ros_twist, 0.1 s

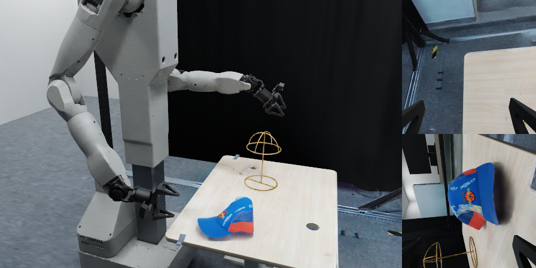R 312 -365 100, 95 22 -22, -22 -5 -97, 89. L 596 302 310, 79 10 -60, 1 -99 -16, 89. Base. Camera 801 -1372 785, -33 88 -34, 94 35 0

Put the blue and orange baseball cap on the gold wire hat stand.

right_twist: {linear: {x: 0.000, y: 0.000, z: 0.000}, angular: {x: 0.00, y: 0.00, z: 0.00}}
right_gripper: {position: 0.089}
left_twist: {linear: {x: 0.000, y: 0.000, z: 0.000}, angular: {x: 0.00, y: 0.00, z: 0.00}}
left_gripper: {position: 0.089}
cmd_vel: {linear: {x: 0.051, y: 0.005}, angular: {z: 0.00}}
